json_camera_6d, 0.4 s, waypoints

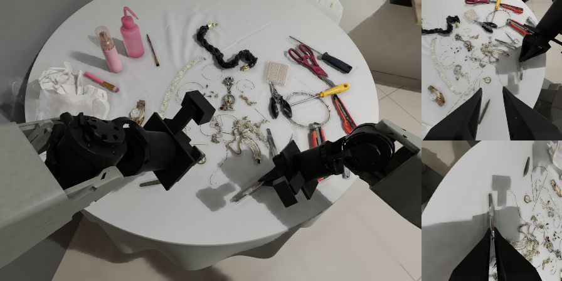R 118 87 530, -65 38 66, -51 -86 -1, 7. L -33 17 445, 48 1 88, 61 72 -34, 39. Camera 526, 4 -49 -87
{"right": {"position": [0.118, 0.087, 0.530], "rotation": [-0.566, 0.342, -0.750, -0.511, -0.860, -0.007], "gripper": 0.007}, "left": {"position": [-0.033, 0.017, 0.445], "rotation": [0.635, -0.697, -0.333, 0.608, 0.717, -0.340], "gripper": 0.039}}

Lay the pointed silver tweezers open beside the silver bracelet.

{"right": {"position": [0.118, 0.092, 0.537], "rotation": [-0.569, 0.339, -0.749, -0.512, -0.859, 0.000], "gripper": 0.000}, "left": {"position": [-0.033, 0.017, 0.445], "rotation": [0.636, -0.696, -0.332, 0.607, 0.718, -0.341], "gripper": 0.040}}
